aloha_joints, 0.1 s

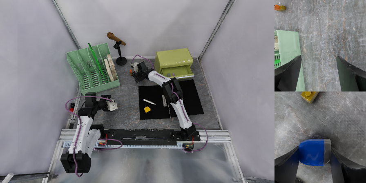R joints 33 140 113 -23 -5 -7, 491 37 18, 48 44 -76, 67 -74 0, 52. L joints 2 39 30 -39 40 81, 219 227 132, 53 -63 -57, -80 -14 -59, 61. Camera -165 7 948, 49 3 -87, 1 -100 -3
[0.027, 0.689, 0.532, -0.678, 0.692, 1.418, 0.72, 0.583, 2.441, 1.976, -0.407, -0.089, -0.122, 0.62]

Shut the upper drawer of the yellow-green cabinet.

[0.027, 0.689, 0.532, -0.678, 0.692, 1.418, 0.73, 0.583, 2.442, 1.978, -0.422, -0.101, -0.123, 0.13]
